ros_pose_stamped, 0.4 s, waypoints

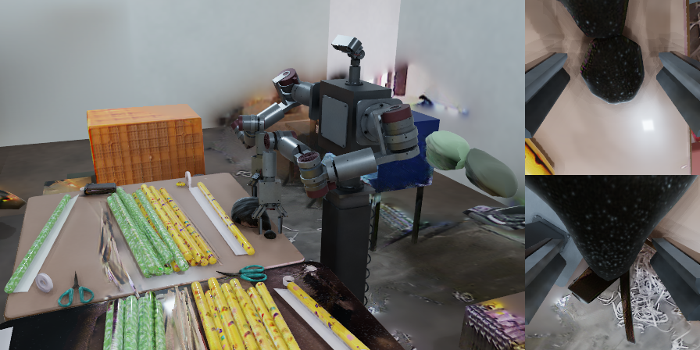R 261 -193 9, 1 2 -100, 55 -83 -1, 62. L 340 120 16, 3 11 -99, -97 25 0, 62. Camera 936 1678 855, -32 -88 -34, -94 34 0
right_pose: {position: {x: 0.2611, y: -0.1929, z: 0.0085}, orientation: {x: -0.957, y: -0.289, z: -0.007, w: 0.007}}
right_gripper: {position: 0.0624}
left_pose: {position: {x: 0.3399, y: 0.1200, z: 0.0162}, orientation: {x: -0.611, y: 0.790, z: 0.035, w: 0.045}}
left_gripper: {position: 0.0625}

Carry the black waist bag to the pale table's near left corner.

right_pose: {position: {x: 0.2609, y: -0.1923, z: 0.0062}, orientation: {x: -0.956, y: -0.292, z: -0.006, w: 0.005}}
right_gripper: {position: 0.0616}
left_pose: {position: {x: 0.3410, y: 0.1193, z: 0.0187}, orientation: {x: -0.615, y: 0.786, z: 0.038, w: 0.042}}
left_gripper: {position: 0.0616}
